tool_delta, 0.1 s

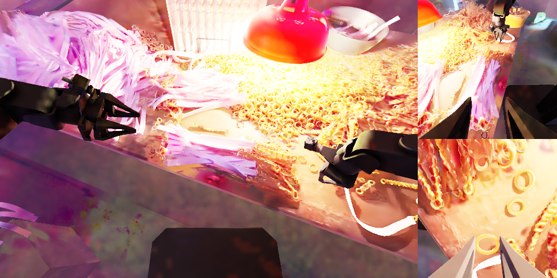R 332 513 177, -3 100 1, 62 1 79, 29. L -177 352 251, 94 34 1, 0 1 -100, 41. Base. Camera 578, 0 86 50, 100 0 0

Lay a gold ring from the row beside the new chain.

R547497479501500500481 L500500500500500500501 B500500500
